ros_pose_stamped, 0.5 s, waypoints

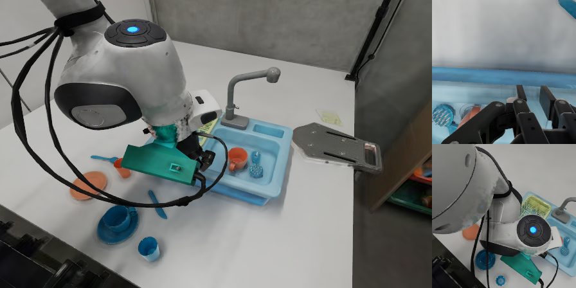R 497 -184 118, 20 -3 -98, -6 100 -4, 24. Camera 205 -375 545, 65 28 -70, 39 -92 0
pose: {position: {x: 0.4968, y: -0.1844, z: 0.1179}, orientation: {x: -0.032, y: 0.995, z: -0.017, w: 0.098}}
gripper: {position: 0.0240}

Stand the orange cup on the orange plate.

pose: {position: {x: 0.6025, y: -0.2593, z: 0.1521}, orientation: {x: -0.217, y: 0.975, z: 0.013, w: 0.051}}
gripper: {position: 0.0783}
